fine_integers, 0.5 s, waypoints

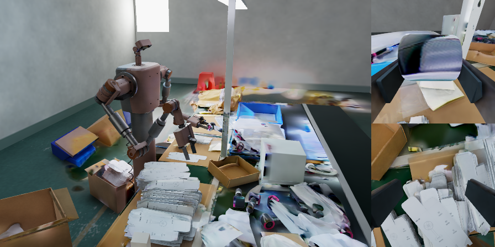R 504 -382 230, 32 -2 -95, -10 -99 -1, 78. L 430 255 155, 96 -22 -17, -22 -98 2, 60. Camera 944 -1676 907, -32 88 -34, 94 34 0
50397,-38172,22980,30868,-1603,5141,7795,43040,25501,15544,22763,-2284,19188,5969

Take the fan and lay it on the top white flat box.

48955,-25721,22633,30567,-7819,922,7795,38323,12202,15695,20338,-6706,16980,1844
